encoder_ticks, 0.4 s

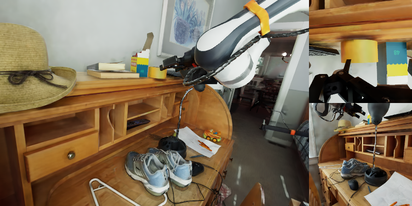R joints -7 -3 8 -136 37 206 -28, 659 -112 643, 89 -26 -38, 28 96 1, 89. Camera 354 465 669, 50 -82 -27, -83 -54 11
1968,2016,2136,495,2473,4392,1733,89

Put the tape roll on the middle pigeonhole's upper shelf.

1922,2120,2201,551,2535,4538,1708,89
